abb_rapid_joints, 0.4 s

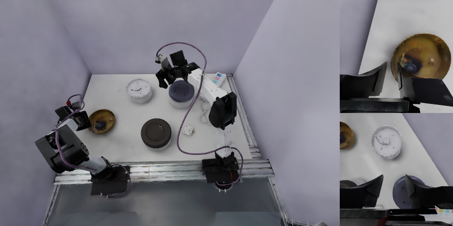R joints 27 119 115 -38 -21 -19, 471 -15 209, 46 63 -62, 81 -58 2, 70. L joints 35 87 44 -10 11 14, 298 479 41, 59 17 -79, 29 -96 1, 34. Camera -135 6 857, 51 -5 -86, -8 -100 2
T_ROB_R: MoveAbsJ [26.7,119.2,114.8,-37.8,-20.9,-18.8], vmax, fine, tool0;
T_ROB_R: g_MoveTo 69.8;
T_ROB_L: MoveAbsJ [34.7,87.3,43.7,-10.0,11.0,14.1], vmax, fine, tool0;
T_ROB_L: g_MoveTo 34.0;

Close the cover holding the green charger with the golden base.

T_ROB_R: g_MoveTo 69.0;
T_ROB_L: MoveAbsJ [34.6,88.0,43.8,-7.7,10.7,14.2], vmax, fine, tool0;
